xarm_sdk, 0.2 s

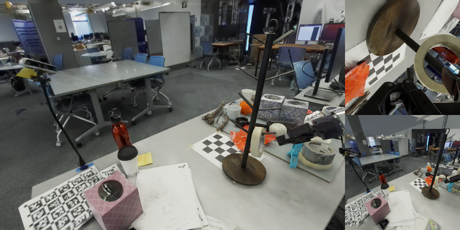R 590 -139 154, 70 52 -49, -4 71 70, 45. Camera 440 469 542, 70 -55 -46, -64 -77 -6
arm.set_servo_cartesian([589.7, -139.1, 154.1, 125.1, 31.1, 146.7])
arm.set_gripper_position(440)

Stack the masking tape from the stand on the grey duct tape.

arm.set_servo_cartesian([581.0, -137.6, 149.6, 125.5, 31.0, 147.0])
arm.set_gripper_position(438)
